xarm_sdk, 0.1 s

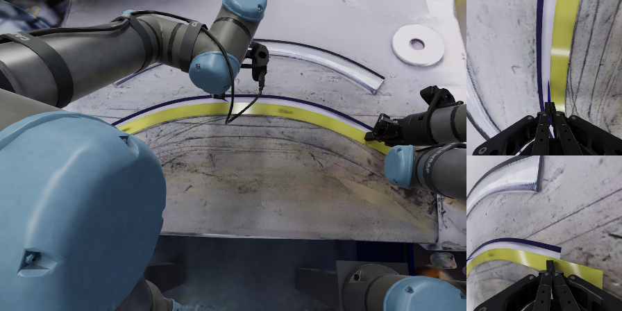R 391 -333 17, 23 45 -86, -38 -77 -50, 0. L 492 78 56, -2 24 -97, -100 -4 1, 5. Camera 75 -4 752, 32 4 -95, 4 -100 -2
right.set_servo_cartesian([391.4, -333.3, 17.2, -149.7, -0.2, -26.4])
right.set_gripper_position(0)
left.set_servo_cartesian([491.7, 78.4, 56.1, 179.6, 13.7, -88.0])
left.set_gripper_position(48)

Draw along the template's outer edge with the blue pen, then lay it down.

right.set_servo_cartesian([391.4, -333.3, 17.2, -149.8, -0.1, -26.4])
left.set_servo_cartesian([490.8, 82.2, 57.1, 179.6, 13.8, -87.9])
left.set_gripper_position(0)
